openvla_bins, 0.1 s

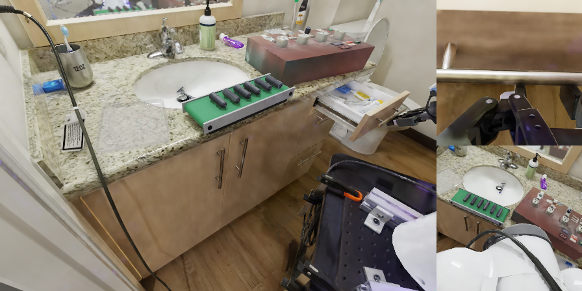R 650 -92 790, -43 11 90, 82 -37 44, 37. Camera 354, 4 -71 -70

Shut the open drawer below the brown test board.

122 122 134 128 129 128 105
